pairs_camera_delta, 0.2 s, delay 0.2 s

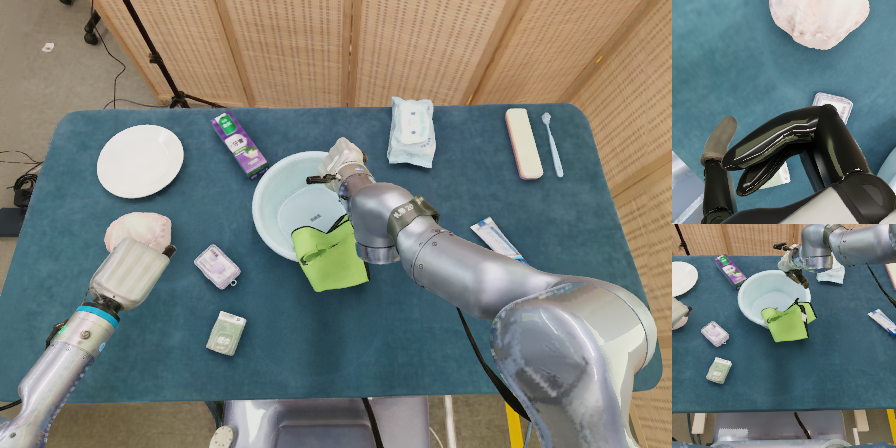R 45 -59 714, 27 55 79, -50 -63 60, 34, tips -17 95 118, -33 124 141, -31 82 86, -44 81 73, -56 85 58. L -337 91 675, -5 28 96, 49 -83 26, 82, tips 26 70 135, 37 141 139, 39 76 92, 48 77 72, 67 76 67. Camera 797, 0 -38 -93

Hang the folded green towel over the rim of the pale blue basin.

R: position x=+112 y=-22 z=-3 rotation rx=+6.9 ry=+0.4 rz=+5.9 grip=+41 thumb thumb_x=-3 thumb_y=-10 thumb_z=+10 index index_x=+0 index_y=+14 index_z=+2 | L: position x=+0 y=+0 z=+0 rotation rx=+0.0 ry=+0.1 rz=+0.0 grip=+6 thumb thumb_x=+0 thumb_y=+1 thumb_z=+0 index index_x=+0 index_y=-1 index_z=+0
